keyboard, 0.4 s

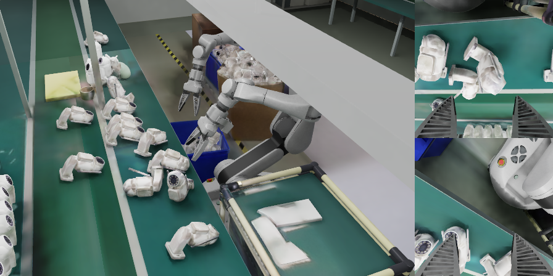R -110 1102 1875, -24 88 -41, 86 -1 -51, 98. L -71 998 1360, -55 83 -12, 28 5 -96, 103. Base. Camera 1268, 0 56 83, 100 0 0

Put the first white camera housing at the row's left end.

L> z2 B 21 1 0.0
